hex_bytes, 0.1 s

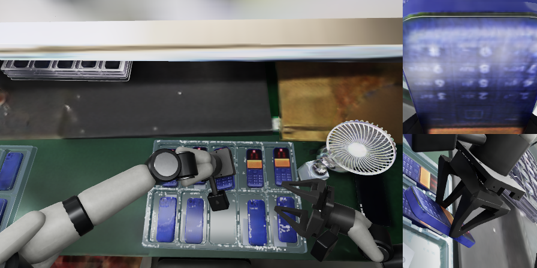R 167 557 80, -89 21 39, 8 -79 61, 72. L 39 656 182, 36 91 22, -92 38 -11, 51. Camera 772, -3 92 39, 100 3 0

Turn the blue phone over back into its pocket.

81F80182E80A8137F832483580278491987C70F8BC
